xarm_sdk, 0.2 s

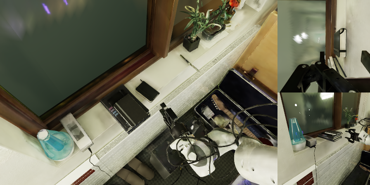R 624 6 22, 98 -21 -1, -2 -2 -100, 65. Camera 410 350 944, 34 -30 -89, -67 -74 0
arm.set_servo_cartesian([624.5, 5.9, 22.2, -90.7, -1.3, -102.1])
arm.set_gripper_position(632)

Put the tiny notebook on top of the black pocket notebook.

arm.set_servo_cartesian([638.1, -1.9, 18.0, -90.1, -0.1, -101.5])
arm.set_gripper_position(635)
